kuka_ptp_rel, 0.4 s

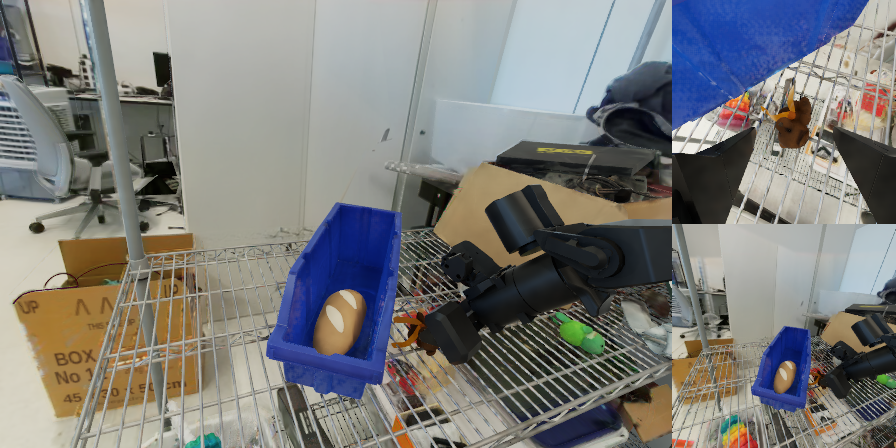R joints 10 148 116 -22 -11 -14, 607 142 49, 54 29 -79, 47 -88 0, 73. Camera 289 418 362, 87 -27 -40, -26 -96 9

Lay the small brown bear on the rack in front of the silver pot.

PTP_REL {A1 0.31, A2 3.80, A3 4.42, A4 -0.46, A5 0.17, A6 0.24}
GRIP(74.1)
